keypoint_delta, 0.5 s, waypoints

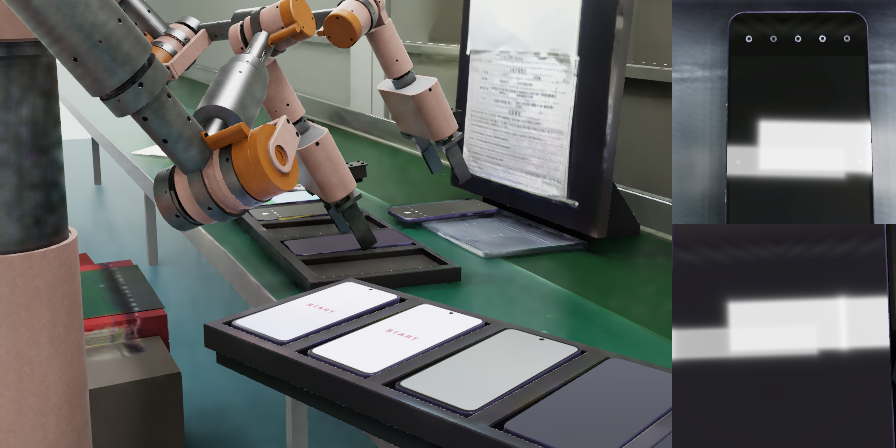R 25 295 1155, 47 87 16, 33 0 -95, 75. L 178 250 1380, 46 87 19, 38 0 -92, 78. Camera 330, 0 24 97, 100 0 0

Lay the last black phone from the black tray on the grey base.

R503482501506500483495499516 L500500501499500498501500498
